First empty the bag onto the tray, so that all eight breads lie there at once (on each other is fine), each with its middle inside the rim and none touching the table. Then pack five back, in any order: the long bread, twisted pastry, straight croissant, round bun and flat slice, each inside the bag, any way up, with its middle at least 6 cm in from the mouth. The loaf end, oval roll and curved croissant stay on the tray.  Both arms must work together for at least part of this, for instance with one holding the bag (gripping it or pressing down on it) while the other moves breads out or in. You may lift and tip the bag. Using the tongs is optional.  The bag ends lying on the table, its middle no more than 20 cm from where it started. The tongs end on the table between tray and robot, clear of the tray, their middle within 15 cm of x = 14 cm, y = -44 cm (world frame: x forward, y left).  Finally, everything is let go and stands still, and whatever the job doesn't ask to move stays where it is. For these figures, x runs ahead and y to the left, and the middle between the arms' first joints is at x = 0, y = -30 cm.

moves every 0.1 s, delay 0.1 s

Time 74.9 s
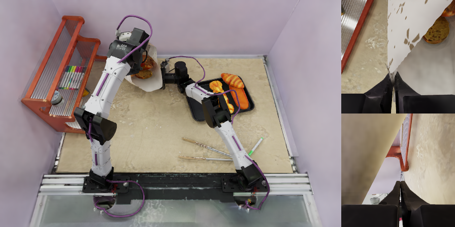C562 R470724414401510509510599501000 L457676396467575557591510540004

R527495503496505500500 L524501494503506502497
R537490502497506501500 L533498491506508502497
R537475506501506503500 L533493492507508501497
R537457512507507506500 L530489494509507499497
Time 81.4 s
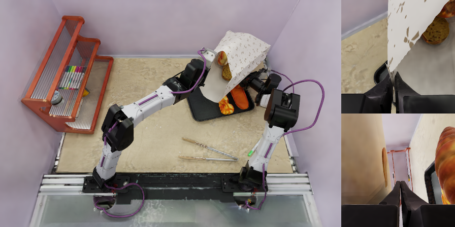C562 R588714423441510580500599488000 L542684403549533581584505447004

R533493510517508498500 L533525527512522489497
R527500512520505498500 L528534526513521488497
R520502514521503497500 L523537524513519488497
R517495515524501495500 L519533523514518487497
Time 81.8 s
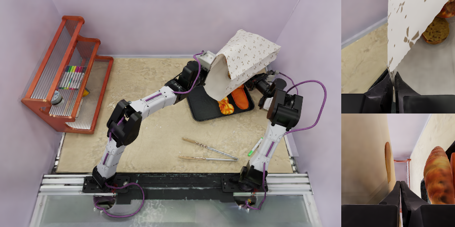C562 R597719425447501585500600499000 L547694410561523576578502437004

R514484514524501493500 L516524519514516486497
R511478513524500491500 L513517516515515486497
R506475511521501490500 L510512512515513487497
R503476510518501489500 L507511510514512488497
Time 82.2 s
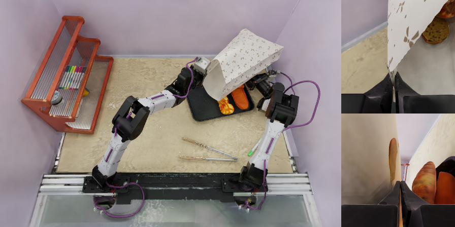C562 R600719429447489584505599516000 L548702416567509573574499433004

R499477510515501489500 L504509507513510489497
R497477512514501488500 L501508505512509489497
R498481510512501490500 L501506502509508492497
R496480510511501491500 L500504502508508493497
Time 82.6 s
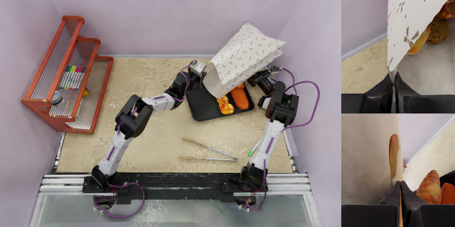C562 R601715430447486584512596524000 L548704418569497572572498431004

R494480510510500492500 L500503502508507493497
R493479511510500492500 L499503502508507493497
R494480510509500493500 L500503501507507494497
R494481509508500493500 L499503501507507494497
